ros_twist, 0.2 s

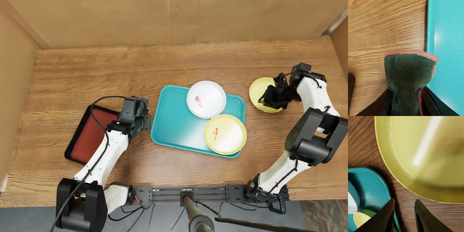R 377 -342 70, 15 33 -93, -37 -85 -36, 22. L 315 186 86, 47 -8 -88, -17 -99 0, 31. Camera 35 26 891, 33 3 -94, -2 -100 -4

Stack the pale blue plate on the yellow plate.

right_twist: {linear: {x: 0.006, y: 0.093, z: 0.010}, angular: {x: -0.03, y: -0.03, z: 0.14}}
right_gripper: {position: 0.023}
left_twist: {linear: {x: 0.000, y: 0.000, z: 0.000}, angular: {x: 0.00, y: 0.00, z: 0.00}}
left_gripper: {position: 0.028}
